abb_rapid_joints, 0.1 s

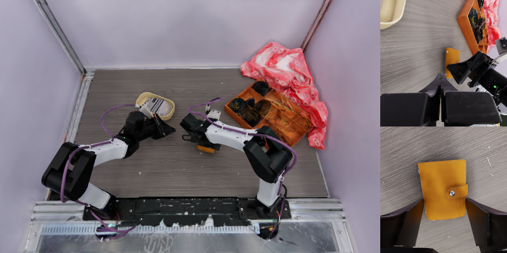R joints 46 104 67 -40 32 62, 288 -94 36, 51 -23 -83, -35 -94 4, 78. L joints -26 88 35 26 20 -47, 319 60 95, 60 -67 -43, -16 -63 76, 0. Camera -158 -29 966, 49 1 -87, -1 -100 -2
T_ROB_R: MoveAbsJ [46.1,104.4,66.8,-39.7,31.6,62.1], vmax, fine, tool0;
T_ROB_R: g_MoveTo 77.7;
T_ROB_L: MoveAbsJ [-25.6,88.4,34.7,26.3,20.2,-47.1], vmax, fine, tool0;
T_ROB_L: g_MoveTo 0.0;

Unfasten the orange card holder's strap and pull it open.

T_ROB_R: MoveAbsJ [46.0,104.1,67.1,-39.0,31.3,62.2], vmax, fine, tool0;
T_ROB_R: g_MoveTo 37.5;
T_ROB_L: MoveAbsJ [-25.7,88.6,34.9,26.3,20.0,-46.8], vmax, fine, tool0;
